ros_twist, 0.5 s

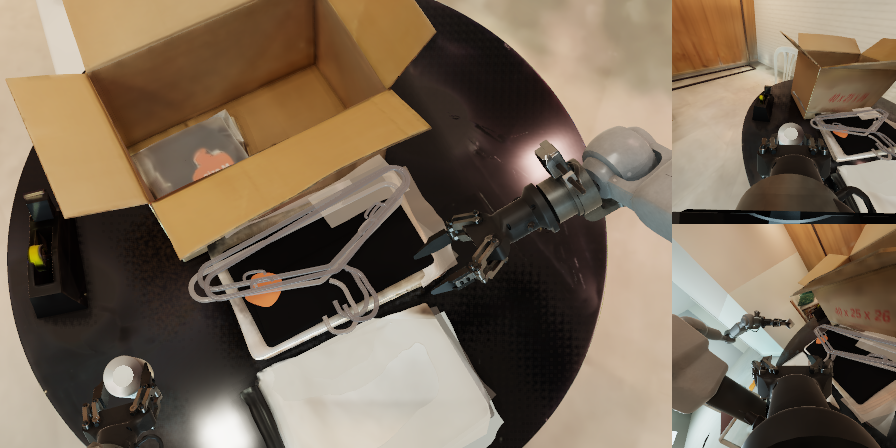R 399 -232 228, 3 95 -31, 78 -21 -59, 88. L 487 205 159, 75 -25 -61, -23 -97 12, 58. Camera 142 51 1294, 33 -18 -93, -47 -88 0

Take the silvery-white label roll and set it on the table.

right_twist: {linear: {x: 0.008, y: -0.016, z: -0.010}, angular: {x: -0.23, y: -0.22, z: 0.14}}
right_gripper: {position: 0.089}
left_twist: {linear: {x: 0.016, y: 0.034, z: -0.120}, angular: {x: 0.13, y: 0.09, z: 0.08}}
left_gripper: {position: 0.017}
